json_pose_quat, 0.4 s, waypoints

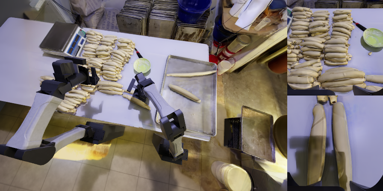R 342 -33 55, 4 25 -97, 99 -17 0, 61. L 339 307 231, 74 0 -68, 1 -100 0, 74. Camera 113 -75 794, 30 7 -95, 21 -98 -1
{"right": {"position": [0.342, -0.033, 0.055], "rotation": [0.081, -0.757, -0.641, -0.097], "gripper": 0.061}, "left": {"position": [0.339, 0.307, 0.231], "rotation": [0.001, -0.915, -0.004, -0.403], "gripper": 0.074}}

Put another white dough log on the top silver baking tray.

{"right": {"position": [0.373, 0.014, 0.050], "rotation": [0.081, -0.720, -0.680, -0.113]}}
